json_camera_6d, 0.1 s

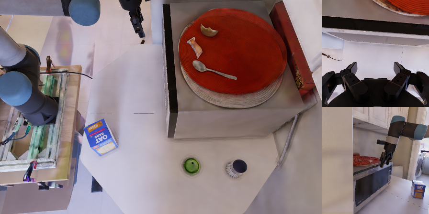R -76 -312 804, 22 43 87, 11 88 -46, 84. Camera 925, 1 -44 -90
{"arm": {"position": [-0.076, -0.312, 0.804], "rotation": [0.969, -0.197, -0.152, 0.106, 0.880, -0.462], "gripper": 0.084}}

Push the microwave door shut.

{"done": true}
